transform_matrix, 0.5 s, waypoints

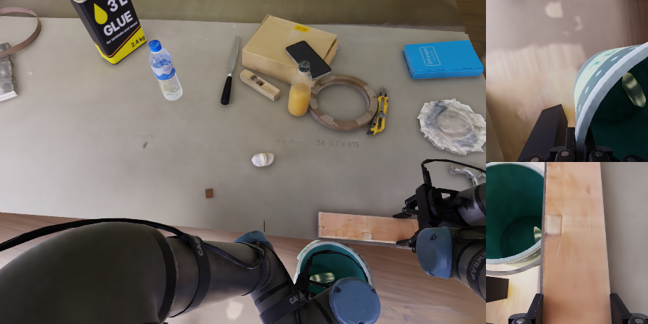R 332 -310 24, 2 40 -92, 100 -1 2, 60. L 135 -139 -71, 0 0 -100, 95 -31 0, 9. Camera 86 7 759, 48 10 -87, 10 -99 -5
right matrix: -0.001 1.000 0.018 0.332 0.917 -0.006 0.399 -0.310 0.399 0.017 -0.917 0.024; gripper: 0.060
left matrix: 0.314 0.949 0.002 0.135 0.949 -0.314 0.002 -0.139 0.002 0.001 -1.000 -0.071; gripper: 0.009

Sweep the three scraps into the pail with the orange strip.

right matrix: -0.003 1.000 0.018 0.480 0.917 -0.005 0.399 -0.299 0.399 0.018 -0.917 0.038; gripper: 0.020
left matrix: 0.181 0.984 0.000 0.134 0.984 -0.181 0.002 -0.063 0.002 -0.001 -1.000 -0.070; gripper: 0.000
